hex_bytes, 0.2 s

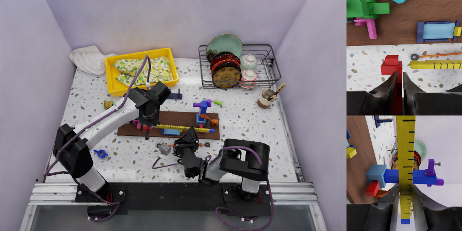R 78 850 402, -18 8 98, 5 -99 9, 18. L -91 815 414, -2 93 36, 100 5 -8, 8. Camera 966, 0 87 49, 100 -1 0

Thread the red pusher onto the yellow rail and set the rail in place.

800800800800800800F7E7F78028058157FA80CFFF
